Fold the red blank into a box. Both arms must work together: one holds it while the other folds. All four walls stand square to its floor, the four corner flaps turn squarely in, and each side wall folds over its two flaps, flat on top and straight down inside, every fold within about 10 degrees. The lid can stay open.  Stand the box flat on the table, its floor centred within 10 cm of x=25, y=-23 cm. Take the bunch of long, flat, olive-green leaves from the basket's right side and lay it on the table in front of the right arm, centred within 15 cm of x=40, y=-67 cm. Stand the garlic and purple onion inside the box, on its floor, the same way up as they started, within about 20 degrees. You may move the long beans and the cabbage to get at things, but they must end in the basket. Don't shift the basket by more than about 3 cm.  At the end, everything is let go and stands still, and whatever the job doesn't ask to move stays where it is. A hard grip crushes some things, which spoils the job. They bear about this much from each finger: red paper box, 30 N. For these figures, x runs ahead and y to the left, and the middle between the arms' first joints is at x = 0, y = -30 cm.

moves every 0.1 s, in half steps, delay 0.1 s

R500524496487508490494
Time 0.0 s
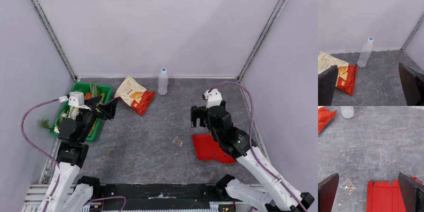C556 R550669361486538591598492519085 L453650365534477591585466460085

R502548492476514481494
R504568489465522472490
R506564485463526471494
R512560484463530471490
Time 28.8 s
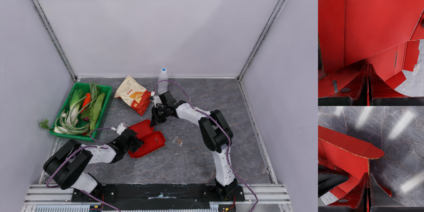C556 R493733378432573508565554553001 L483744356530569566566435538000

R519518500489508459499 L490514489494500506500
R520518498488506461499 L490516489494500506500
R523520497487506460499 L490516489494500506500
R525520494486506457499 L490516489494500506500
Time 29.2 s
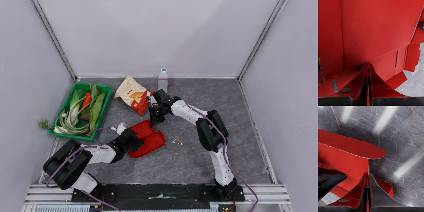C556 R492733378445583507574544550001 L483744356530569566566435538000

R526520492486506457499 L488516488491500507500
R520518493488504465499 L488516488491500507500
R515516497490504473499 L488518488491500507500
R512516500492504482499 L489518487491502507500
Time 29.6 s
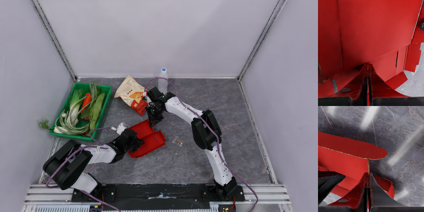C556 R492733378458590505580535549001 L483744356530569566566435538000

R507514504495504485499 L491518488491502507500
R500512507497504489499 L491518488491502507500
R497510510499502490499 L492518486491502507500
R499510509500502493499 L492518486491502507500
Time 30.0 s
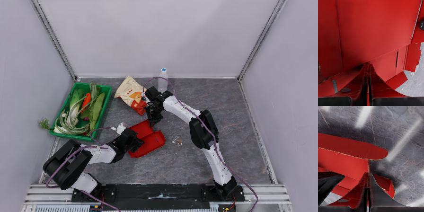C556 R492733378462592503581532549001 L483744356530569566566435538000

R499510509500502493499 L492516486491502507500
R500510507 L491516488491502507500
R500510507 L491516488491502507500
R500510507 L489518487491502507500
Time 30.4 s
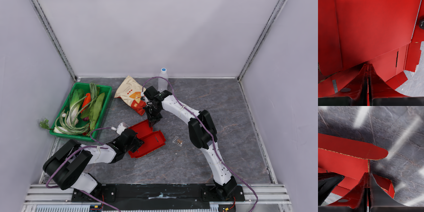C556 R492734378464593503582531549001 L483744356530569566566435538000

R500510507 L492518486491502507500
R500510507 L492518486491502507500
R501508505 L492518486491502507500
R501508503 L491516488491502507500
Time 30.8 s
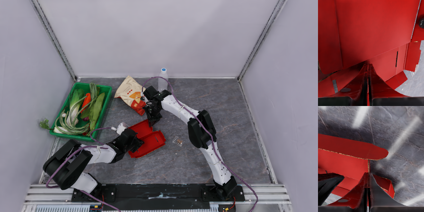C556 R491734378465593502582530549001 L483744356530569566566435538000

R501504503 L491516488492502505500
R501504503 L491516488494502506500
R501504503 L492516486494502506500
R501502503 L491514488494502506500
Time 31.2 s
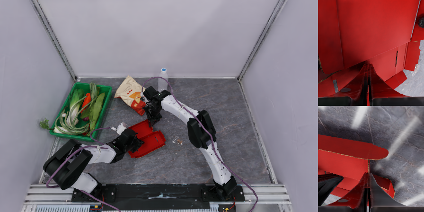C556 R492735378465594503582529548001 L483744356530569566566435538000

L491514488494502506500
L490514489494500506500
L491514488494502506500
L491514488492500505500
L490514489494500506500
L491514488494500506500
R501500498 L490514489494500506500
R502498497 L490514489494500506500
R502498497 L490514489494500506500
R502498497 L490514489494500506500
R502498497 L490514489494500506500
R502498497 L490514489494500506500
R502500497 L490514489494500506500
R502498497 L490514489494500506500
R503498495 L490514489494500506500
R504498493 L490514489494500506500
R504498493 L489514491494500506500
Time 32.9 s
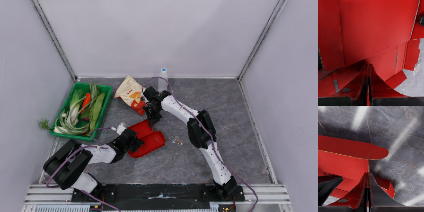C556 R491735379465594504583529548001 L483744356530569566566435538000

R503498495 L490514489494500506500
R503498495 L490514489494500506500
R503500495 L490514489494500506500
R503500495 L489514491494500506500
R505500491 L490514489494500506500
R507500488 L490514489494500506500
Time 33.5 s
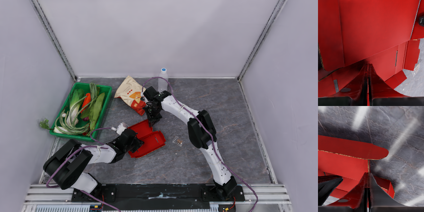C556 R491735379465593504583529548001 L483744356530569566566435538000

R507500488 L490514489494500506500
R506500490 L490514489494500506500
R504500493 L489514491494500506500
R503500495 L490514489494500506500
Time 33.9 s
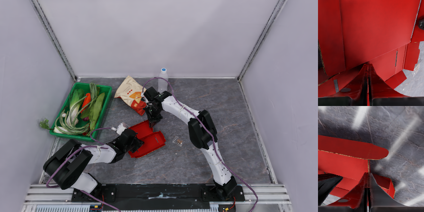C556 R492735378465594504583529548001 L483744356530569566566435538000

R503500495 L490514489494500506500
R503500495 L490514489494500506500
R502500497 L489514491494500506500
L489514491494500506500
L490514489494500506500
L492514490494500506500
L492514490494500506500
L490514489494500506500
L489514491494500506500
R501500498500500500514 L489514491494500506500
R501500498500500500506 L489514491494500506500
R501500498500500500505 L492514490494500506500
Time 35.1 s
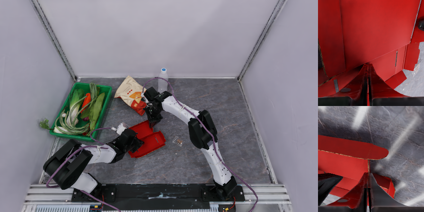C556 R492735377465594503583529548006 L483744356530569566566435538000

L492514490494500506500
L490514489494500506500
L490514489494500506500
L489514491494500506500
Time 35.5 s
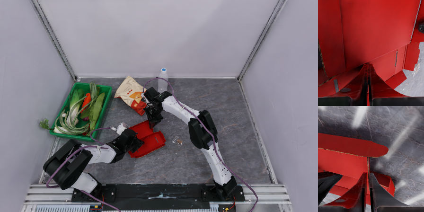C556 R493735377465594503583529548005 L483744356530569566566435538000

R503500495498498499515 L490514489494500506500
R511502486493498496515 L490514489494500506500
R509470501503490502511 L490514489494500506500
R509440517515482509500 L489514491494500506500
